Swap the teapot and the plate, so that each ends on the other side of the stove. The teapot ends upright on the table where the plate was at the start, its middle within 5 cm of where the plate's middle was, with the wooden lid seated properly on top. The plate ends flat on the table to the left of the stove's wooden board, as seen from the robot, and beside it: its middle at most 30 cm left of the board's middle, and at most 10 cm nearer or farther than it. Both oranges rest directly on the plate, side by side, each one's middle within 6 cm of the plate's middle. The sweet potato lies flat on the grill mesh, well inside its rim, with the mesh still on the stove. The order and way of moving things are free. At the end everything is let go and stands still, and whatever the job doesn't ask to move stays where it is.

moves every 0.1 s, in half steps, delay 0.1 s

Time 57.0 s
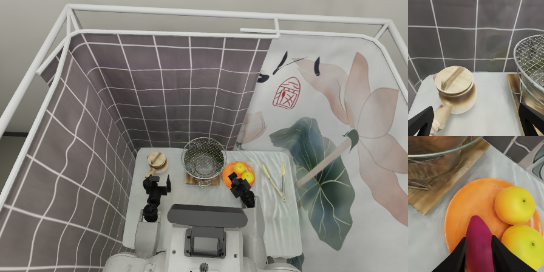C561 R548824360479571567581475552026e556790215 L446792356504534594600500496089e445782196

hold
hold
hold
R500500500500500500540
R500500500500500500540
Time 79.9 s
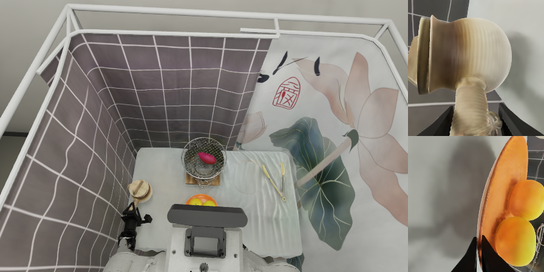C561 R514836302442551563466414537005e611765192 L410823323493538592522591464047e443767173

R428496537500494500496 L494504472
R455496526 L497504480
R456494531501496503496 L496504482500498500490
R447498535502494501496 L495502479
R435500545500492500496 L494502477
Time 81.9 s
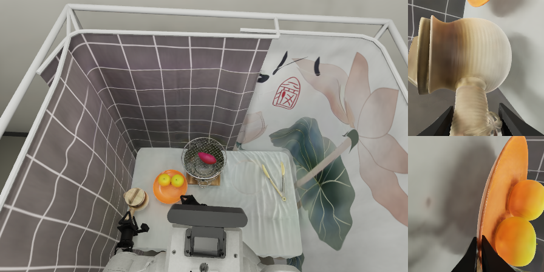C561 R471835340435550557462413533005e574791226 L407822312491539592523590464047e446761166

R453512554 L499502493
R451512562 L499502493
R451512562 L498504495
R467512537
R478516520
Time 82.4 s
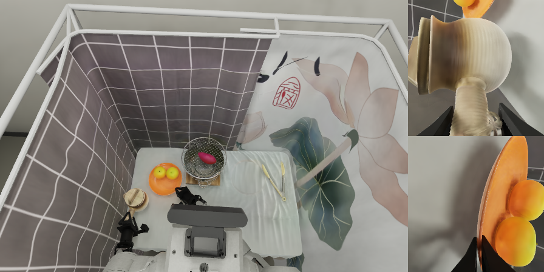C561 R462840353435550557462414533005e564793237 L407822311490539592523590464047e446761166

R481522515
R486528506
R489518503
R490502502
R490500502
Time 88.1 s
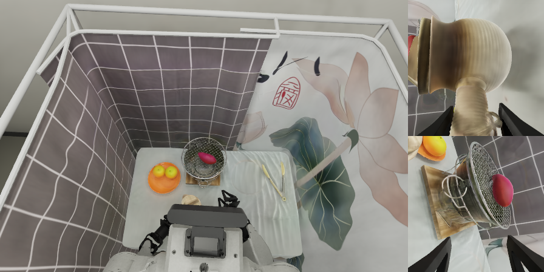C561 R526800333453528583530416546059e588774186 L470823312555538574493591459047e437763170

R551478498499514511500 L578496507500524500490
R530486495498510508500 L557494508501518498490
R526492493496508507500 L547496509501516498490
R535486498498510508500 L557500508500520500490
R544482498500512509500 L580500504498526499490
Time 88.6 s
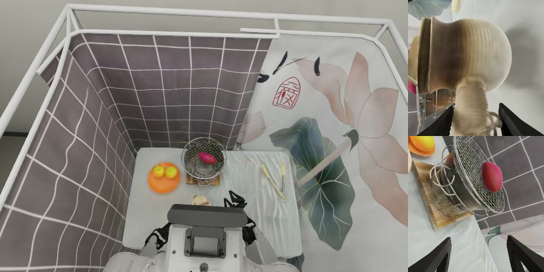C561 R534797332457527586539420545059e588771182 L482822312564538566487591460047e434767174

R524490497499506506500 L555494507501516498490
R527490496498508508500 L548492512501514498490e472520535
R539484498497512510500 L560496507501520498490e465526545
R532486499499508506500 L552498505501518498490
R528488499499508506500e507490490 L531496510500510500490
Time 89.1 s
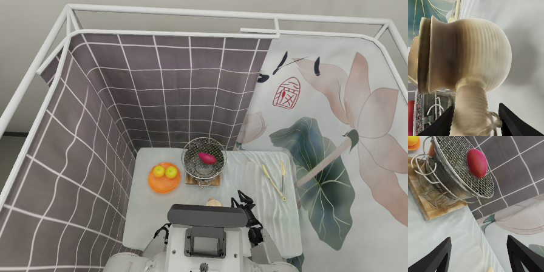C561 R544793332463525589549424542059e588769178 L499823312577538551479591464047e428772183

R537486499498510508500 L529496509500508500490
R544484498498512508500 L525498504499506497490e475510525
R539486498498510508500 L514494503e470504518
R532488499498510508500 L500496504
R532488499498510508500 L494500506
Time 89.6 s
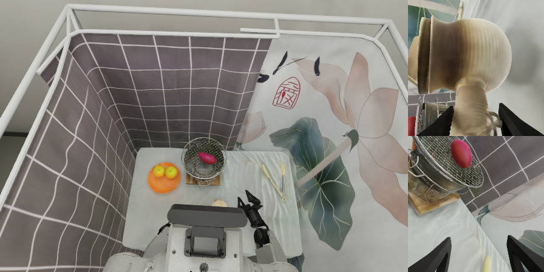C561 R553790332467524591557428539059e588766175 L504822312580538547478591465047e425775187

R528490499498508508500 L504498505
R528490499499508506500 L509496500
R523492499498506504500 L505496503e487500507
R519492499498506504500 L501498503e485500508
R513496500
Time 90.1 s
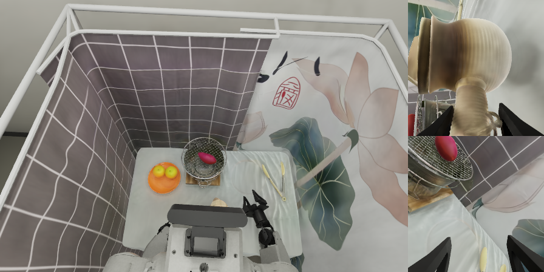C561 R560787332472523593563432536059e587765173 L504822313580538547478591464047e424775188

R512496499498504504500
R513496500
R513496500499504502500
R512496499501504503500e480504496
R513494500500504504500e478504495
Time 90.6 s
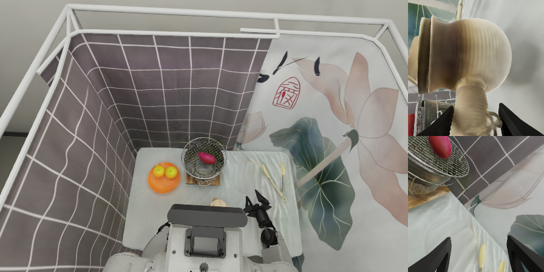C561 R563787332474524593566434535059e586765173 L504822313580538547478591465047e423775189

R509496500
hold
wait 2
L501500503e501502503
L506500510500498500490e503504506
L514500521500494500490e506510514
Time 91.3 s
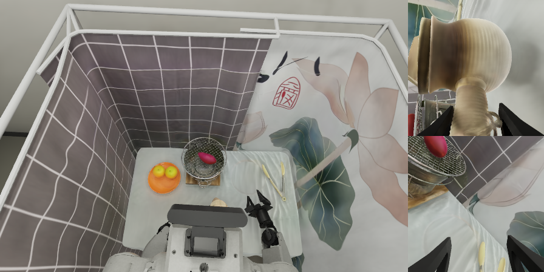C561 R564786332475523594568435534059e583766172 L504822313579538547478591464047e423775189

L521500534501492498490e509516525
L527500544502492496490e512522533
L532500551502490496490e515526540
L537498558502488496490e517528545
L542496563502486496490e520530551
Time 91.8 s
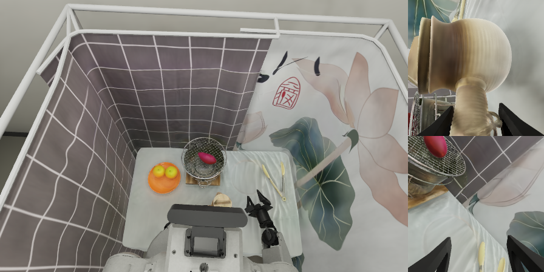C561 R564786332475523594568435534059e583766172 L510824321576536553483591463047e425779196

L546496567502486496490e519530558
L547496570501486498490e521530563
L548496571501486498490e522530566
L548494571503484499490e523528569
L549492569502486501490e523526571
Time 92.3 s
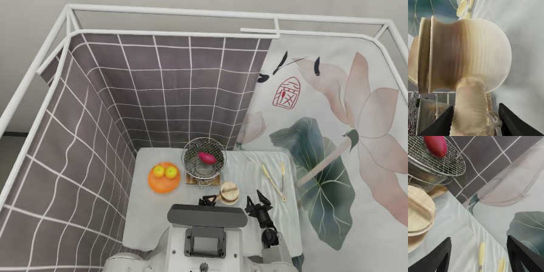C561 R564786332475523594568435534059e583766172 L522824335570535563490591460047e429786209

L549490569502486501490e523524571
L548488568502486501490e522520573
L545488565503488504490e522518573
L543488559503490504490e522514570
L539488555503490504490e521512568
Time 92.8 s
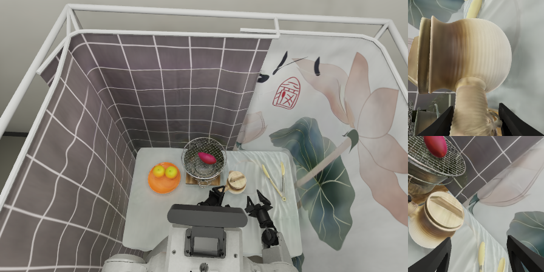C561 R564786332475523594568435534059e583766172 L534824349561536571495591458047e434791225

L535488550503490504490e519510562
L531488548502490505490e518506559
L527488544503492506490e517506554
L522486539504494505490e514504546
L517486532504494505490e513502536
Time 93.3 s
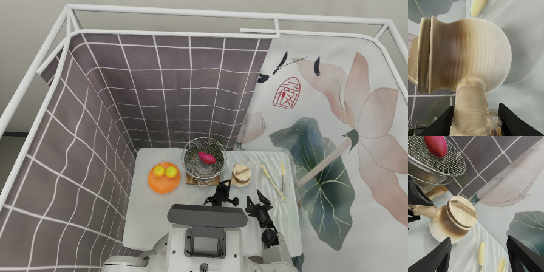C561 R564786332475523594568435534059e583766172 L542824357554538575496590457047e437792238

L514488525503496504490e510502528
L509488518e509500518
L504490514e506500510
L502492510
L501492507
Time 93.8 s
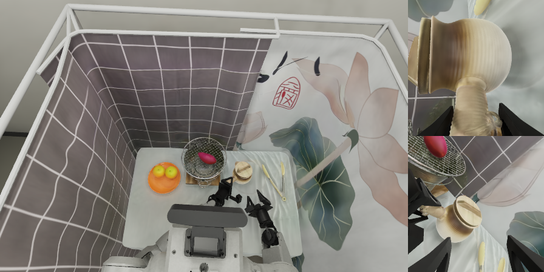C561 R564786332475523594568435534059e583766172 L544824360552539576496590457047e438793243

L501490507
L501490507
L501490507
L502492505
L500494504
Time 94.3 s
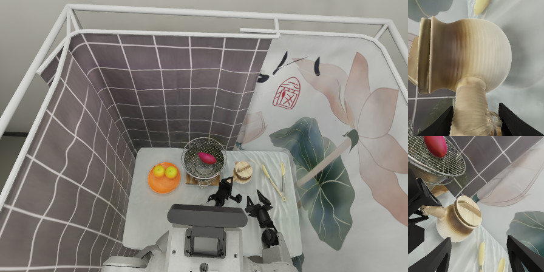C561 R564786332475523594568435534059e583766172 L544823361552539576495590457047e439793243

hold
hold
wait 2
L500516500
L500534500502498501490
L501544498
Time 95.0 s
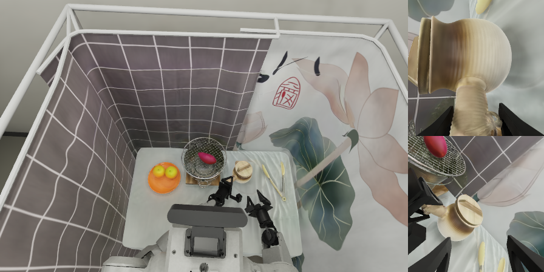C561 R564786332475523594568435534059e583766172 L544824362551538577496591459047e439793243

L500546496
L503534495
L503526495
L503518495
L503514495
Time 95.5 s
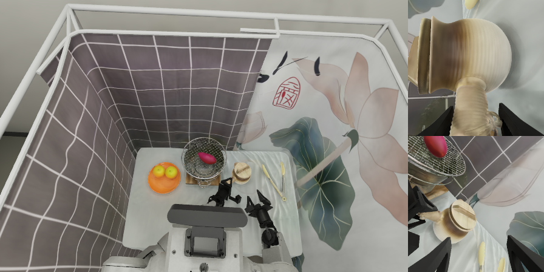C561 R564786332475523594568435534059e583766172 L544831362551537578495591459047e441793243

L500512496498500499528
L500512496498500499528
L499516493497500501523
L497526489494502503505
L494526490494502503500
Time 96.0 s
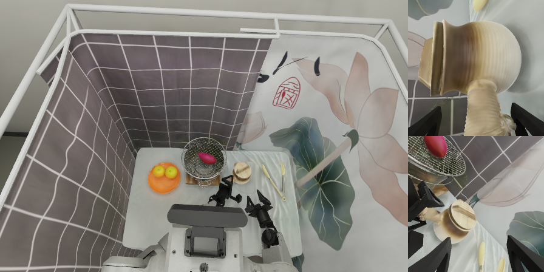C561 R564786332475523594568435534059e583766172 L545829363551534579497592462073e442793243

L495518493
L497514494
L490504485
L482496475
L474486459
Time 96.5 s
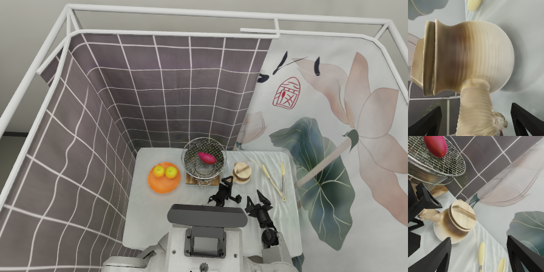C561 R564786332475523594568435534059e583766172 L544830361552536578496592460073e440793242

L469478452
L471462453
L472452458
L478440468
L484436475
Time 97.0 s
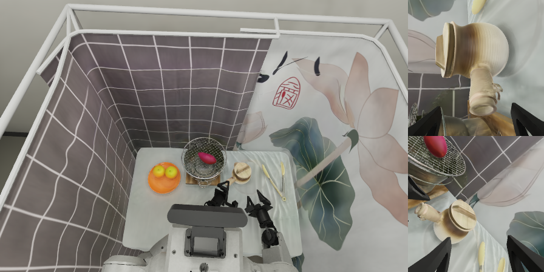C561 R564786332475523594568435534059e583766172 L538821352552537577496591459073e432791235

L489448483
L493464487
L497484494
L497496496
hold
